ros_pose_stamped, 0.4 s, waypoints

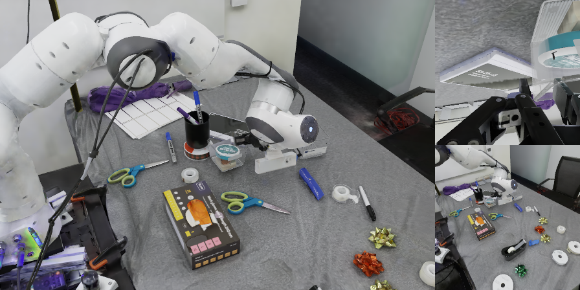R 647 90 76, -11 80 -60, -99 -1 16, 31. Camera 113 -830 882, 35 71 -61, 90 -45 -1
pose: {position: {x: 0.6471, y: 0.0896, z: 0.0761}, orientation: {x: -0.608, y: 0.654, z: 0.367, w: 0.260}}
gripper: {position: 0.0306}

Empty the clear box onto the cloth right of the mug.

pose: {position: {x: 0.6468, y: 0.0921, z: 0.0721}, orientation: {x: -0.608, y: 0.662, z: 0.355, w: 0.259}}
gripper: {position: 0.0303}
